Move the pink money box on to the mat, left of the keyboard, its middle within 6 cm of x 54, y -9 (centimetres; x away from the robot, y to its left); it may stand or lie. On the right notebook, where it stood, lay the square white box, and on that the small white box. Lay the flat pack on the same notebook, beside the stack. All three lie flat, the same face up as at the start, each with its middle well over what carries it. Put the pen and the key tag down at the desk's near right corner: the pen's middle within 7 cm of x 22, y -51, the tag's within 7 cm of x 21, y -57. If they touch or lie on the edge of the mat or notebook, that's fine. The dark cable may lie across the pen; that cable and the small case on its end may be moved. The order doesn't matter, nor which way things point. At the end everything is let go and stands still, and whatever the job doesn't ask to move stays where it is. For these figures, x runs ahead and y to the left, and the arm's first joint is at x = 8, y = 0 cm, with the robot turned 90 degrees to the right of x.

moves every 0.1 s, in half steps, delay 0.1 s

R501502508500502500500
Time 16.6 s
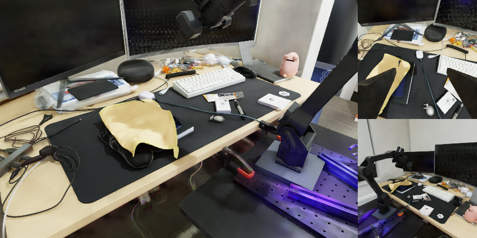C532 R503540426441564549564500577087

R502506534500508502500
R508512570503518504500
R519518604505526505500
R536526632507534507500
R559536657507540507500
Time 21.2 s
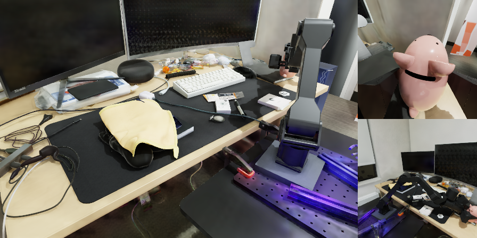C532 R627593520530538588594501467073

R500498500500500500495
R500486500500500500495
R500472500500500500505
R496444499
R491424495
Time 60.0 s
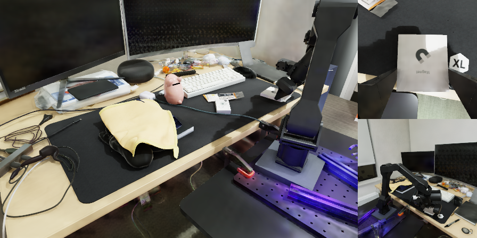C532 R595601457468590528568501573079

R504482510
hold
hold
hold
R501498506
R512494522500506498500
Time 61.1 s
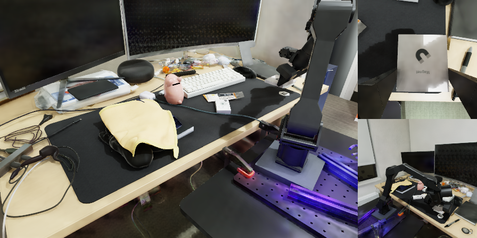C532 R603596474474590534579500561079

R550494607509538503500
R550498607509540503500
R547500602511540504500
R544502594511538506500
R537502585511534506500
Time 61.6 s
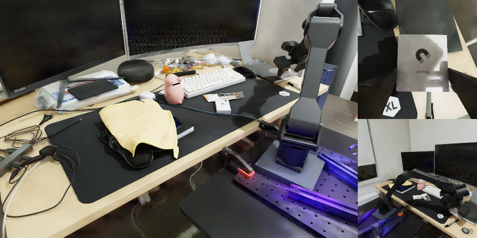C532 R617597502488587548596498528079

R530502572511532506500
R522504557511526506500
R517504542509518505500
R510502525505512503500
R504498510
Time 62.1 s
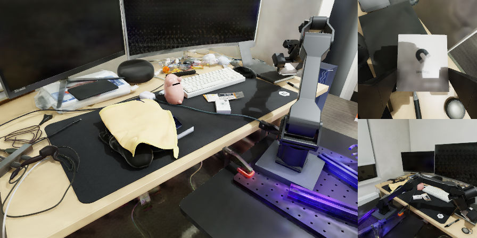C532 R622599515494583555600501509079

R502498502
hold
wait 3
R503506504
R501516508502498500500
R503520508
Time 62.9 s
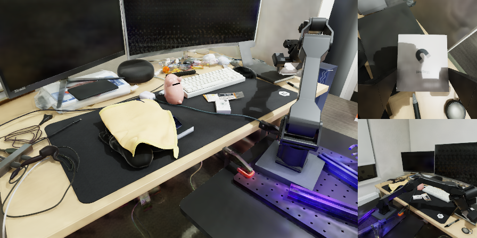C532 R623600516495583556600501507079

R503522506
R501518504
R501514504
R500508502500500500514
R500504500500500500508
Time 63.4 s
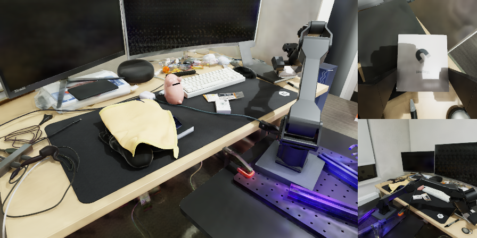C532 R624603517495582556600501508080

R498504498498500500506
R498502500
hold
hold
R499484496
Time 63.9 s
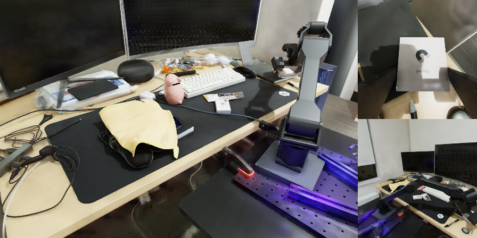C532 R623604517495583556600501508087

R498470490
R485448482500502500500
R474436476500504500500
R457440461498508500494
R445444450498510502494
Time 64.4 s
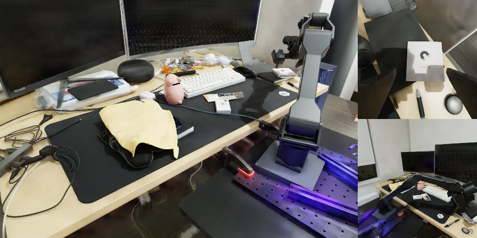C532 R620593513496583556600501506084

R462468468500506500488
R488488490500502500490
hold
R502500500500500500505
hold
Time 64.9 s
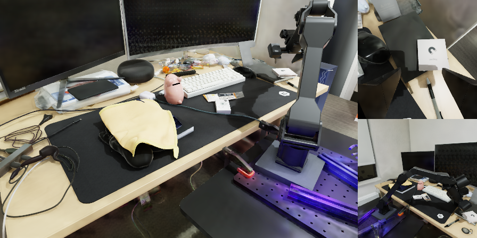C532 R614587508498583555600501502069

hold
hold
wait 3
R492500499
R471500499498500500500
R442498495496500503500
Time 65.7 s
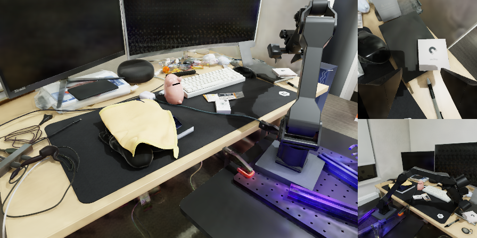C532 R613587507498583555600501503066

R417498488496502503500
R393498477494502503500
R375504466494502503500
R365502454494504501500
R360504438494504501500
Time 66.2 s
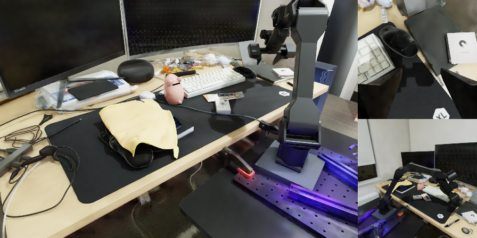C532 R589587502497586551600502501066

R359510420494504501500
R367514407
R377516395498504500500
R392518386500506498500
R409522381
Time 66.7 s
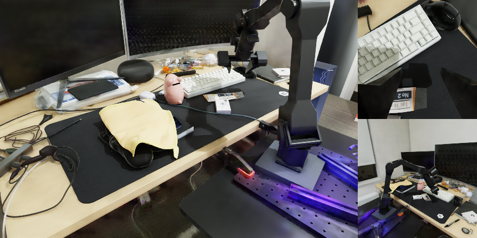C532 R555589479499587548600501499066

R428526382504504499500
R445528388
R458528393504504501500
R470524406506504501500
R483524420506502501500
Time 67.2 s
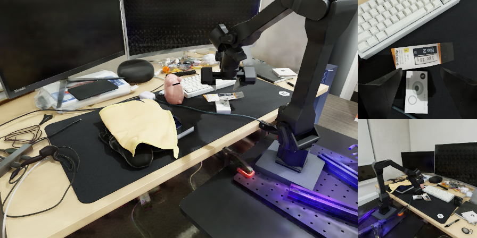C532 R540595451502586551600500496066

R489520437
R497516456504500501500
R498510474
R500504490
hold
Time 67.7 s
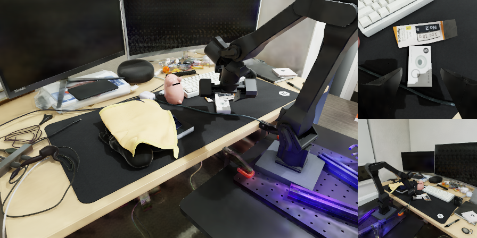C532 R538599438502584554600501496066

hold
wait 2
R498510498
R497522496502502500500
R498526498
R500524500
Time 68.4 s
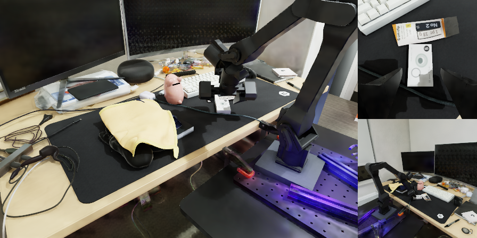C532 R538601438502584555600501495066

R498526500
R500526498
R500518500
R500514500
R498506500500500498494
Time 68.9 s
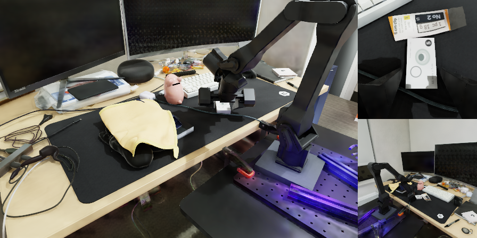C532 R538607438502583555600501495066

R500502500500502498494
R500500500500500500488
R502502500500500500488
R500500500500500500494
R502502500500500500488
